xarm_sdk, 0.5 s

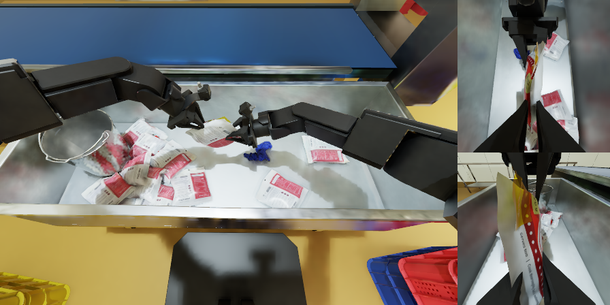R 544 37 226, 0 94 -34, 100 0 -1, 18. L 540 110 277, 1 -57 -82, -100 0 -1, 11. Base. Camera 217 25 682, 50 1 -87, 1 -100 -1
right.set_servo_cartesian([544.1, 37.4, 225.6, -178.0, -69.9, 88.2])
right.set_gripper_position(152)
left.set_servo_cartesian([539.7, 110.4, 277.4, -179.6, -34.5, -90.2])
left.set_gripper_position(97)
base.move(0.0, 0.0, 0.0)

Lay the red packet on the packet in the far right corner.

right.set_servo_cartesian([547.7, 36.5, 226.5, -179.0, -69.8, 88.7])
right.set_gripper_position(0)
left.set_servo_cartesian([539.1, 109.2, 278.8, -179.7, -34.6, -90.3])
left.set_gripper_position(424)
